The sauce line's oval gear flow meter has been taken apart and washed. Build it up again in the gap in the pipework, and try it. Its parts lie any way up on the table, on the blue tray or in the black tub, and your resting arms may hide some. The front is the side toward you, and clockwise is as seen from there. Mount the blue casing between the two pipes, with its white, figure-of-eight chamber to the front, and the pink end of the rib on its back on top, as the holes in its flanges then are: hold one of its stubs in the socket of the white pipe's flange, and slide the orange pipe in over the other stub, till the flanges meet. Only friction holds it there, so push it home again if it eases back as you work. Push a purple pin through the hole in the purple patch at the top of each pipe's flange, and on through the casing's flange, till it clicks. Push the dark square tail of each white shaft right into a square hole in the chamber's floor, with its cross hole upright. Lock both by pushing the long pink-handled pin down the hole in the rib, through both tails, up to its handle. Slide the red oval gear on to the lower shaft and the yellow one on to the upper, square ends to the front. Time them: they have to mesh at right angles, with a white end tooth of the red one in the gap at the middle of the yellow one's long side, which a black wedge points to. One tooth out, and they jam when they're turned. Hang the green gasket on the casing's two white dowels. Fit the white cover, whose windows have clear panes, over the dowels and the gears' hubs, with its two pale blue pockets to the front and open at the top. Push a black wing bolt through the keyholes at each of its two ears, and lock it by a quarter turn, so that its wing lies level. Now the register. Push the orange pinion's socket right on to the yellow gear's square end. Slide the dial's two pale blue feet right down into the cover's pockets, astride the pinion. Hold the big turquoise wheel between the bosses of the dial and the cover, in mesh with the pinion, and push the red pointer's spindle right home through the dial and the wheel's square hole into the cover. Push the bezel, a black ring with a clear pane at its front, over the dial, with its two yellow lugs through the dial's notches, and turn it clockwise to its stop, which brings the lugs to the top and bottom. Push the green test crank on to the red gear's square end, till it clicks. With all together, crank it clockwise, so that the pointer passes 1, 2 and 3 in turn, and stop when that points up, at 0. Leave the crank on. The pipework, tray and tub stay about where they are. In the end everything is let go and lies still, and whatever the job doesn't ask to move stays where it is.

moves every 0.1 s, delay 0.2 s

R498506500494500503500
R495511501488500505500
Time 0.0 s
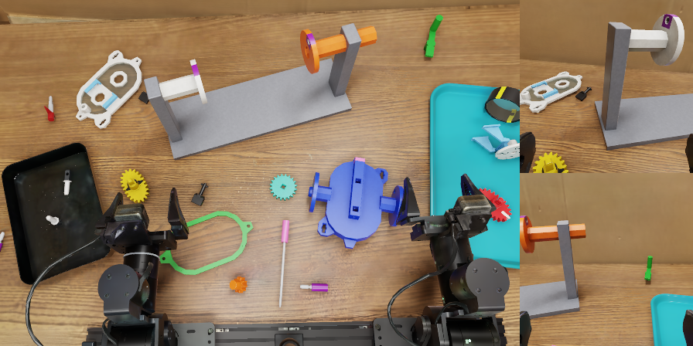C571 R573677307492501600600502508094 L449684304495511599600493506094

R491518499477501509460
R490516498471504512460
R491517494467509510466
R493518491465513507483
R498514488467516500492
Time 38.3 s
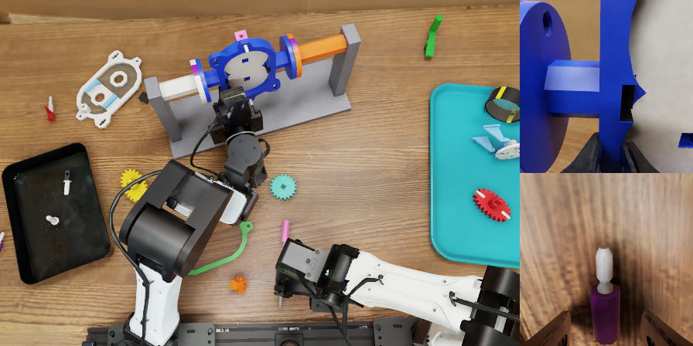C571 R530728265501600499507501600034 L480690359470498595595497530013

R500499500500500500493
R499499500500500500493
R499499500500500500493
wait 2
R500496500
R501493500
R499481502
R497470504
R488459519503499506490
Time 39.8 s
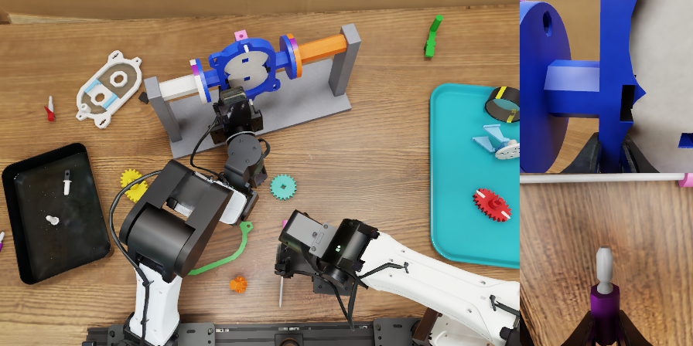C571 R530715273499600501510499599014 L480690359470498595595497530013

R510458565513486506490
R516459564513486504490
R515462563514485502490
R512464564515485501490
R501469567516485500490
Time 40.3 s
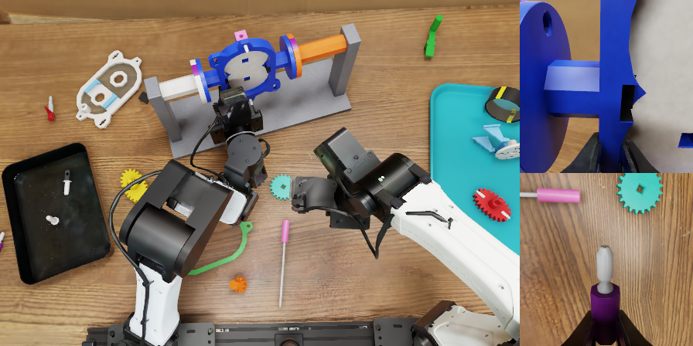C571 R533698301487598517507484598014 L480690359470498595595497530013

R492472573518485500490
R487475576519486500490
R490476576519488499490
R494475577520489498490
R496475578520490497490
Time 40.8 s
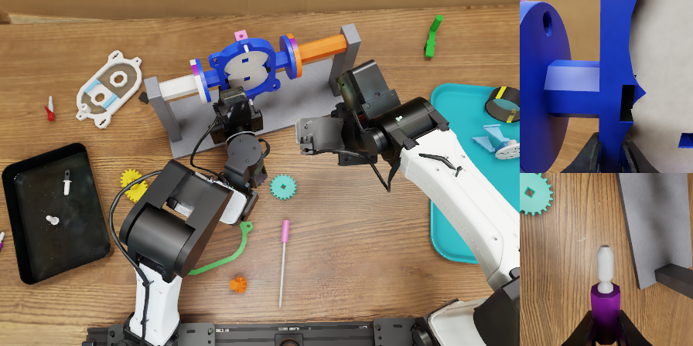C571 R534685333481590539495460591014 L480690359470498595595497530013

R500475578521490495490
R503476577521491494490
R500480563518492493490
R494483551516493493490
R489488530511495495490
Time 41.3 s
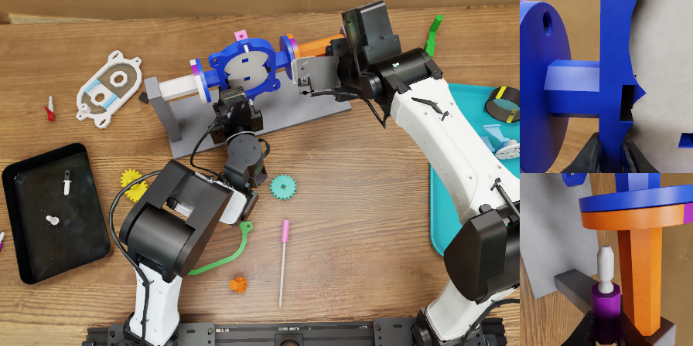C571 R532677365478577560486437576014 L480690359470498595595497530013

R488492516507497496490
R492494508504499497490
R492494507504499498490
R493495506503499498490
R494495506503499499490
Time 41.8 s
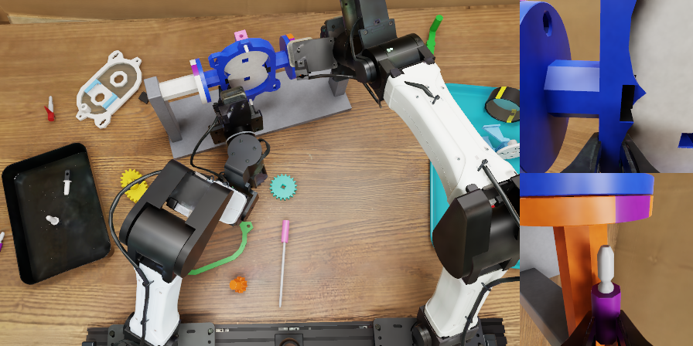C571 R531674373478572566481431570014 L480690359470498595595497530013

R494495506503499499490
R494496506503499499490
R495497505
R497498503
R499499502
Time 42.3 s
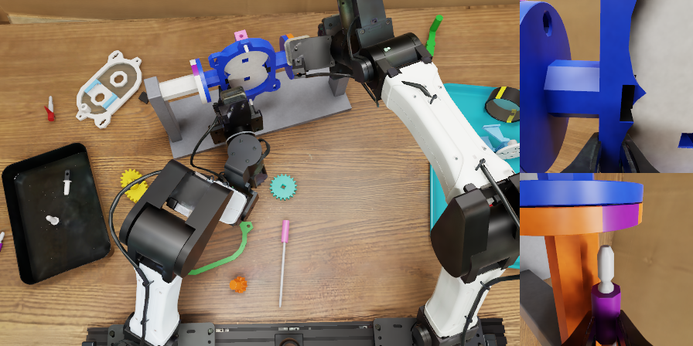C571 R530673374478571567481429568014 L480690359470498595595497530013

hold
hold
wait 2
R499500500500501499490
R498501500
R497502500500502499490
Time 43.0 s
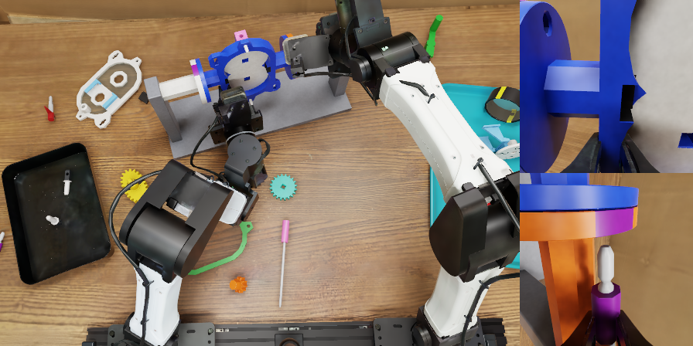C571 R529673375478570568480429567014 L480690359470498595595497530013

R498503500
R500502501
hold
hold
hold
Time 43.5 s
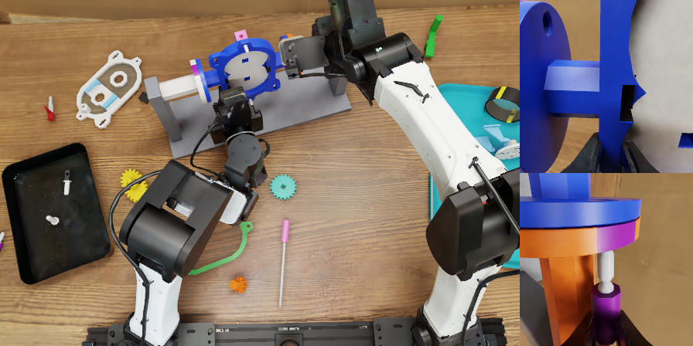C571 R528674375480570568479429567014 L480690359470498595595497530013

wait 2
R501501500500502500490
R501501500500503499490
R499501499500503498490
R497501498
R496500497500502498490
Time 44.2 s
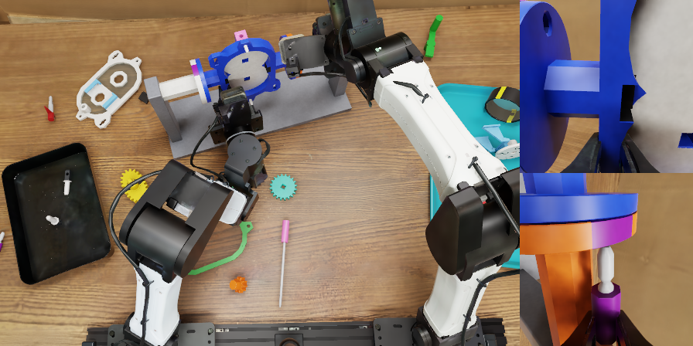C571 R528673375481570569480429567014 L480690359470498595595497530013

R497500497500502498490
R497500497500502498490
R496501497
R496501497
R496501497
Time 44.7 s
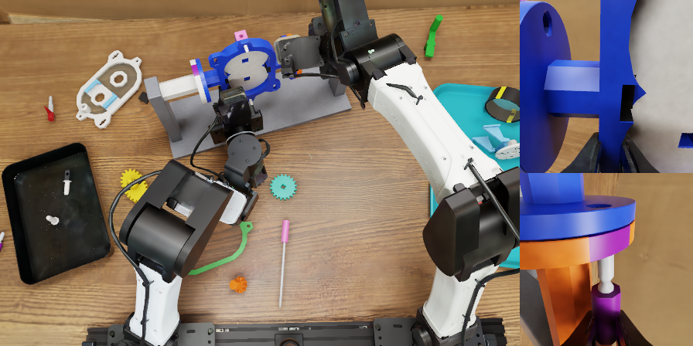C571 R527673375485570570480428567014 L480690359470498595595497530013

R496501497
R496501498
R496501498
R496501498
R496501498
R497501498
R497501499
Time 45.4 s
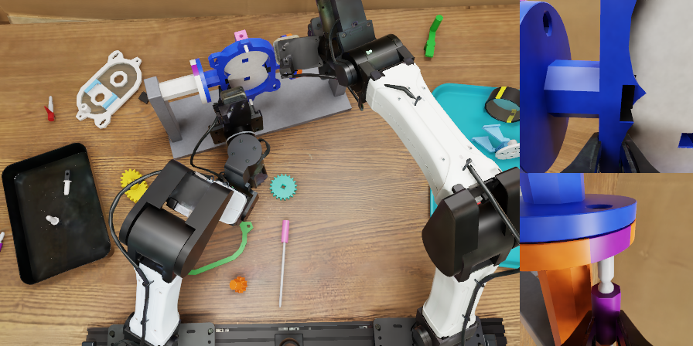C571 R527673375487570570480429567014 L480690359470498595595497530013

R497501499
R497501499
R498501499
R498501499
R498501499
R498501499
R498500499
R498500499
R498500499
R498500499
R502501501
R506501503499498502490
R507501503499497502490
R507501503499497502490
R507501503499497502490
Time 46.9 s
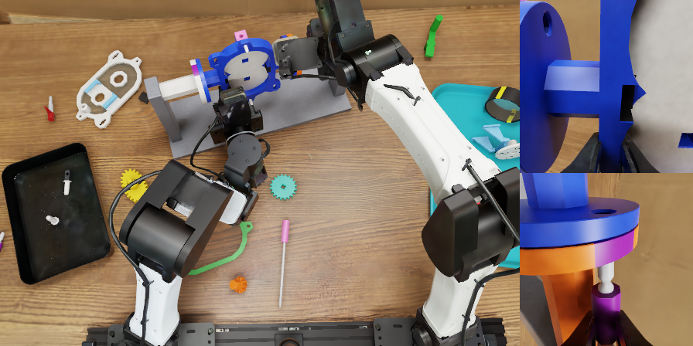C571 R527673374486570570480429568014 L480690359470498595595497530013

R508501503
R509501503
R507500502
R505500502
R503500501501501498490
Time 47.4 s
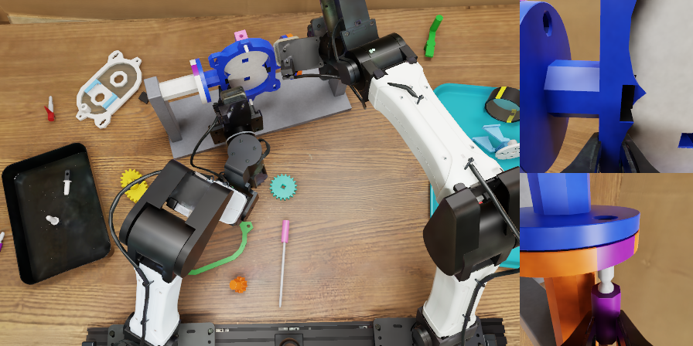C571 R526674374481571568480429568014 L480690359470498595595497530013

R501500500
R500500500501502498490
R500500499501502498490
R500500500501502498490
hold
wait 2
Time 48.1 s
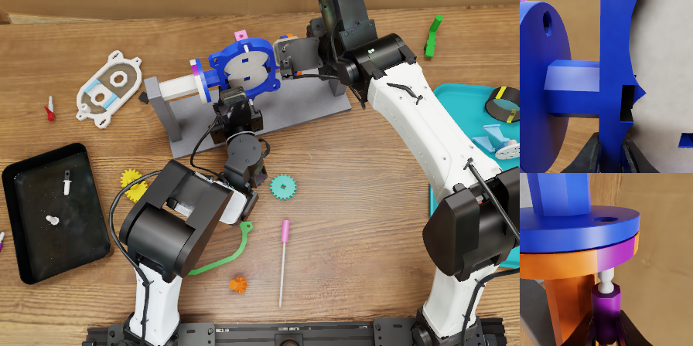C571 R526674374482571568480429568014 L480690359470498595595497530013

hold
hold
hold
hold
hold
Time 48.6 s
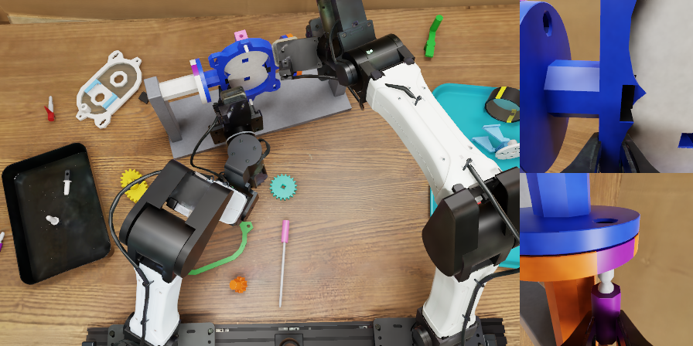C571 R526674374483571569480429568014 L480690359470498595595497530013

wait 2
R501500500500499501490
hold
R495501498499497502490
R490501497499495503490
R486501496499495503490
R484501495499496503490
R487501496499497502490
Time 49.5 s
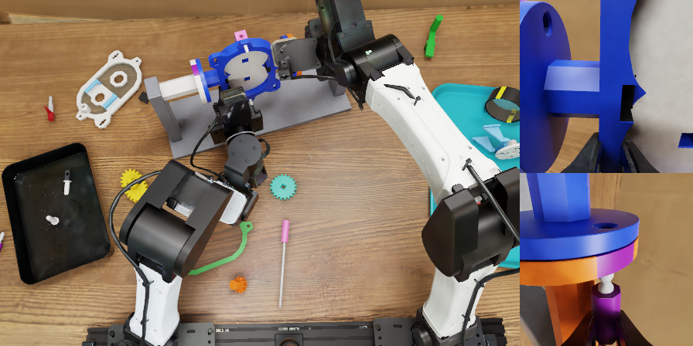C571 R525674374482571569480429568014 L480690359470498595595497530013

R488500496499498502490
R488500495
R486500495
R489500496
R487500495499497502490
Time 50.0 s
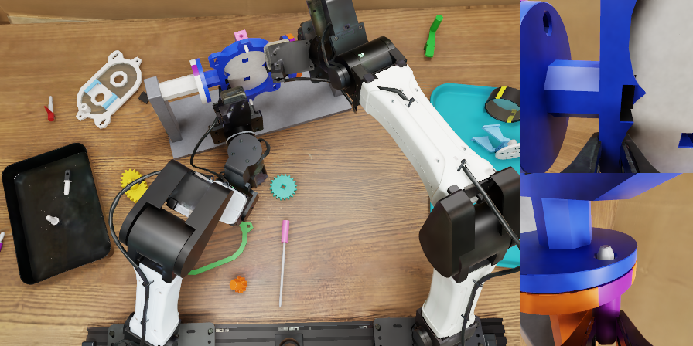C571 R522674373481570569480429567014 L480690359470498595595497530013

R485500494499496503490
R485500494498496503490
R485500494498496503490
R485500495499495503490
R485500495499495503490
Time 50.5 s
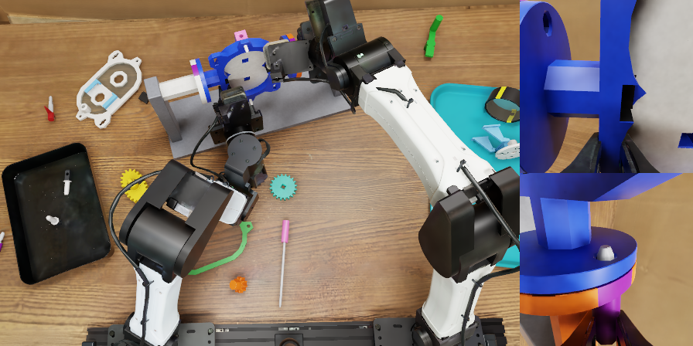C571 R522674373482570569480429567014 L480690359470498595595497530013

R485500494498495502490
R485500495498495502490
R486500495499495502490
R486500495499496503490
R486500495499496503490
R487500495499496503490
R487500495499496502490
R487500495499496502490
R487500495499496502490
R487500495499496503490
R487500495499496503490
R487500495499496503490
R487500495499496503490
R487500495499496503490 L502499500500500500514
R487500495499496502490 L504499499500501500511
R487500495499495502490 L504499500500501500508
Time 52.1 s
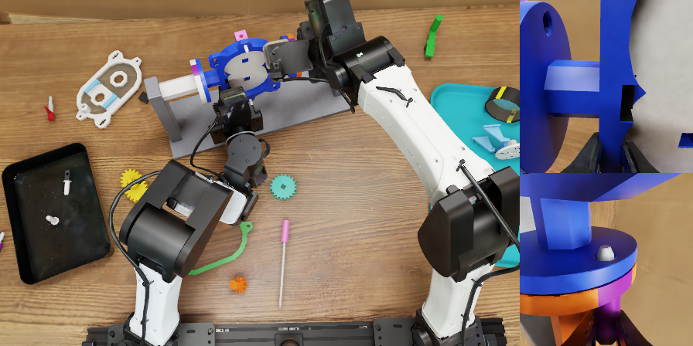C571 R522674373482571569480429568014 L480690359470498595595497530014

R487500495499495502490 L509499501500505502500
R496500498500498501514 L510499498500504502500
R504499502500501500507 L510499495500504503500
R505499502 L513499487500504503500
R512500504500503499500 L516500479499505503500
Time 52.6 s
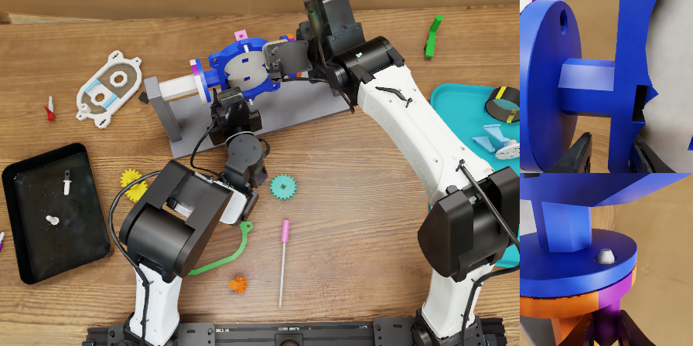C571 R521674373481570568480429568020 L479690358466498594594495533024

R511497502501503499500 L519502467498505503500
R510494499501503499500 L522503459498505504500
R512488492501503499500 L522502461494506507500
R514482486501503499500 L521505466488507511500
R517472476501503499500 L517498473482509515521
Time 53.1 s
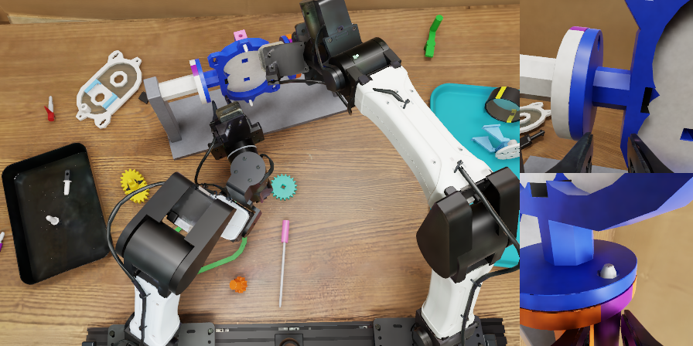C571 R520674372480571568479429568022 L478686348460496592591491540023

R520462469501503499500 L517492477480511516521
R522463472502504499500 L508488476480511516510
R526467481503506499500 L504490474479512515500
R534479494503509497500 L499495468477512516500
R537489501503510496500 L495498466478512514500
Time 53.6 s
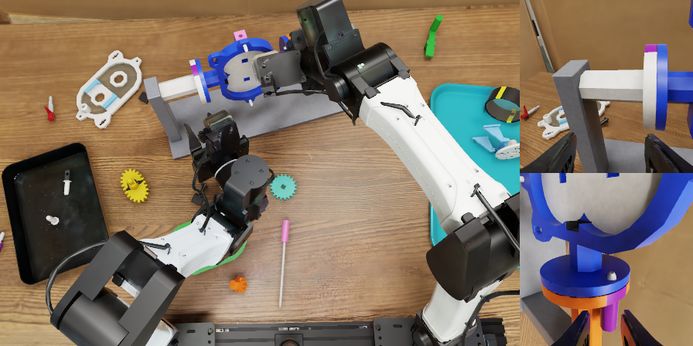C571 R516665361474572565476430567022 L468678334446509584584517552043

R536492505503510496500 L489503468476511515500
R537492505503511496500 L485508472473510515500
R536490505503511496500 L482517492467509516500
R537490506503511495500 L479521512462508516500
R533491505504510496500 L477525529454510515500
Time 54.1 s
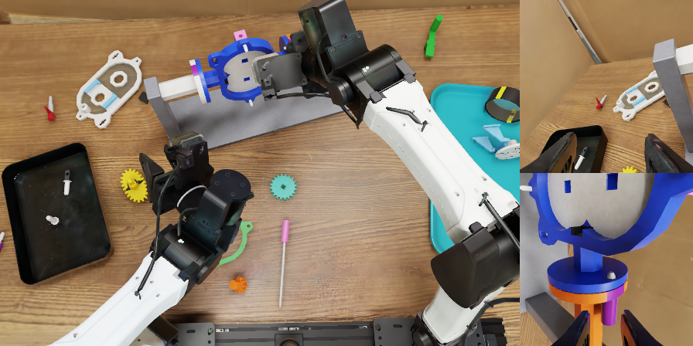C571 R515664359473572564476430568022 L451670315435516574570550551043

R527494506503509496500 L476531537447513513500
R518498506502506496500 L471539537442516508500
R509500505501503497500 L467543535440518503500
R504500503 L462546529440520496500
R502501502 L460548525441522491500
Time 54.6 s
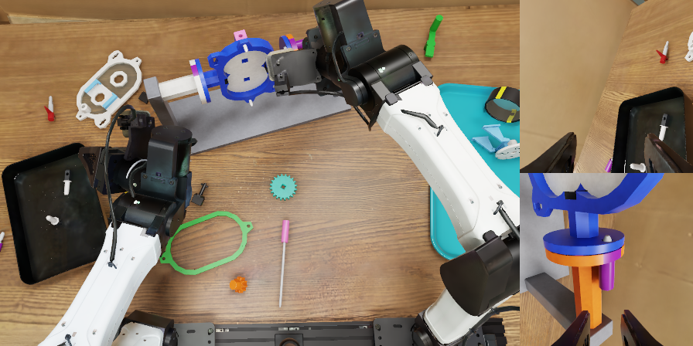C571 R523661360479571568480429568022 L425671317417531546547583529043

L459550517445523484500
L459551512449524479500
L460552505454525473500
L461553502459526469500
L464553496465527465500
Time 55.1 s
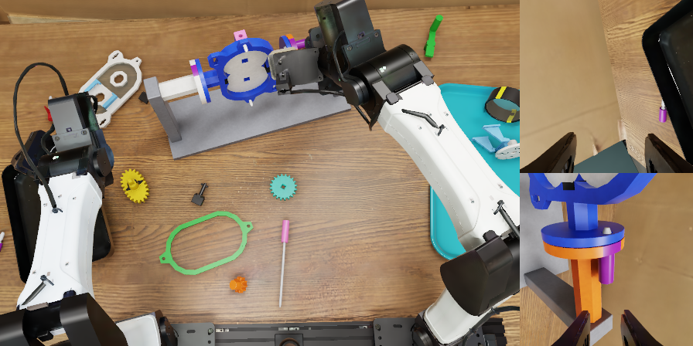C571 R524661360481571568480429568022 L396677313415551514549585481043

L466553493470528463500
L472554490479527460500
R498500501 L476555490487525458500
R498500501 L487559496502518455500
R498501501 L495562504516511454500
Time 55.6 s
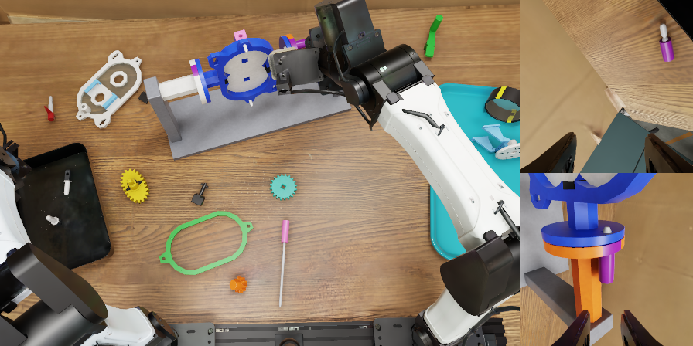C571 R524661360481571568480429568022 L367687293435574483569549447043

R498502500 L505561512529502454500
R499503500 L510558517537496455500
R499504500 L513550523542491458500
R499503500 L514544526545488460500
R500502500 L515534533542490467500
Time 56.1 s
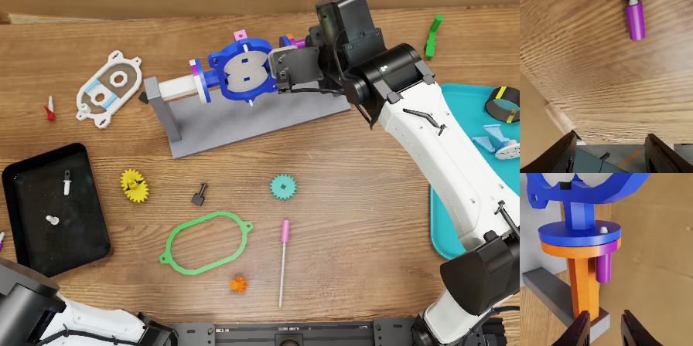C571 R524661360481570569480429567022 L355701275470594486590523463043

L515526539538494473500
L517518546532501479500
L518514548526505484500
L518513547523507486500
L518513544520508487500
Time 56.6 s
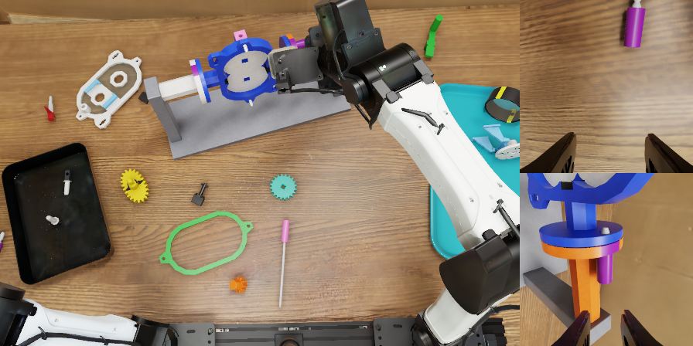C571 R524661361481571568479429568022 L354708269492599507599509489043

L518513543519508488500
L517513542519509488500
L516511538518508489500
L515505535517507491500
L511499531516506494500
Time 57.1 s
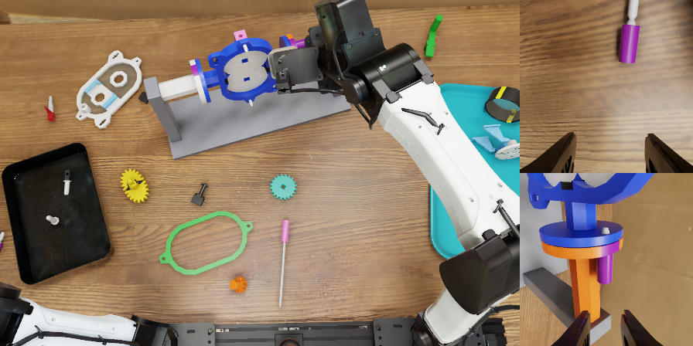C571 R524661361481571568479429568022 L355711272497599512599505489043

L508496526514504496500
L506496520512502497500
L506498515509501497500
L505498512507501497500
L503499508505500498500
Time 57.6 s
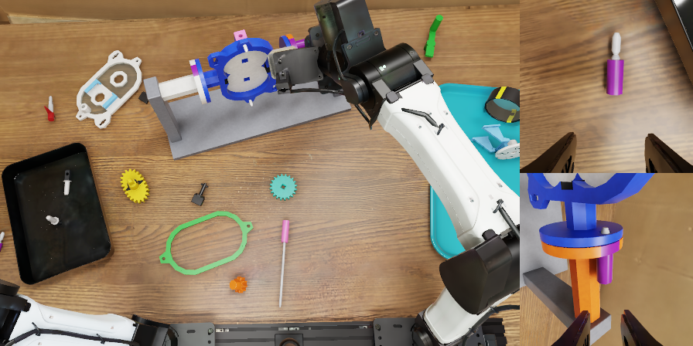C571 R524661361481571568479429568022 L357712278502598520599501484043

L502500505503500499500
L501500502
hold
hold
hold
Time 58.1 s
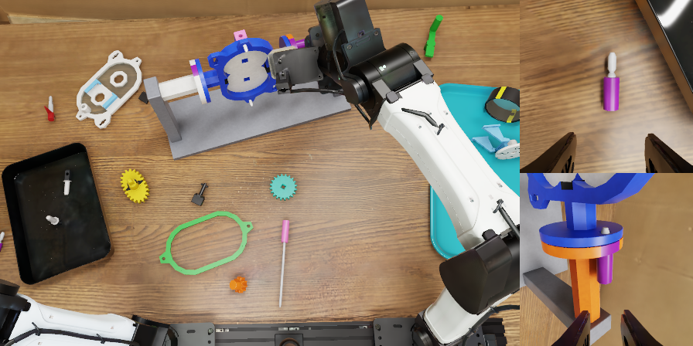C571 R524661361481571568479429568022 L358712280504596526599500484043

hold
L501507502
L502513504
L504523505499501499500
L508531503
L510533501498499497500
L510528501498499497500
L508522500498498497500
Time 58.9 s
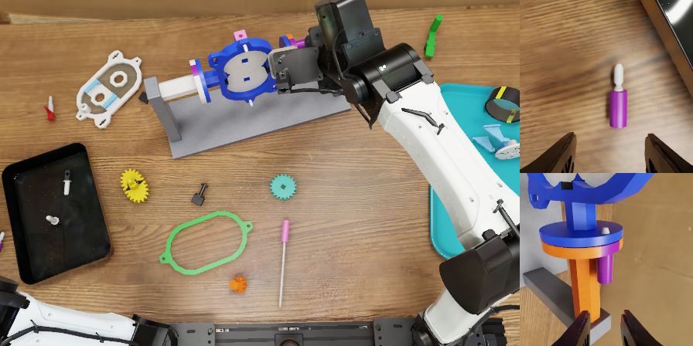C571 R524661361481571568479429568022 L358717283502596527598503482043

L506519500498498497500
L506518498498498497500
L506517498498498498500
L507515498498498498500
L507514498498498498500
